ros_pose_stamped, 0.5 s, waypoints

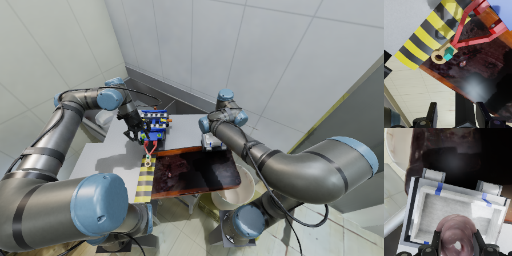R 495 -246 183, 0 0 -100, -29 96 0, 39. L 370 170 290, -34 -27 -90, 72 -70 -6, 48. Camera -92 -51 951, 63 -4 -77, -4 -100 2
right_pose: {position: {x: 0.4948, y: -0.2460, z: 0.1827}, orientation: {x: 0.147, y: -0.989, z: 0.000, w: 0.001}}
right_gripper: {position: 0.0388}
left_pose: {position: {x: 0.3702, y: 0.1703, z: 0.2903}, orientation: {x: 0.895, y: 0.386, z: -0.214, w: 0.058}}
left_gripper: {position: 0.0481}

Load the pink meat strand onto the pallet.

right_pose: {position: {x: 0.4959, y: -0.2418, z: 0.1504}, orientation: {x: 0.137, y: -0.991, z: 0.007, w: 0.006}}
right_gripper: {position: 0.0002}
left_pose: {position: {x: 0.3701, y: 0.1703, z: 0.2906}, orientation: {x: 0.896, y: 0.386, z: -0.214, w: 0.058}}
left_gripper: {position: 0.0482}
